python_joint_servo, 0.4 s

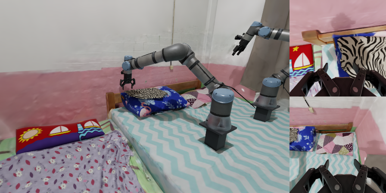R joints -72 -54 -112 -78 81 16, 375 -416 546, 46 -2 -89, -1 -100 1, 87. L joints -61 -138 -59 -65 84 35, 803 609 229, 18 -2 -98, -12 -99 0, 88. Camera -470 1197 612, 81 -50 -31, -53 -85 0
right.servo_j([-1.257, -0.939, -1.959, -1.357, 1.412, 0.277])
right.gripper.move(0.087)
left.servo_j([-1.064, -2.404, -1.022, -1.143, 1.467, 0.614])
left.gripper.move(0.088)

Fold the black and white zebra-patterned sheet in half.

left.servo_j([-1.064, -2.403, -1.084, -1.078, 1.463, 0.604])
left.gripper.move(0.036)
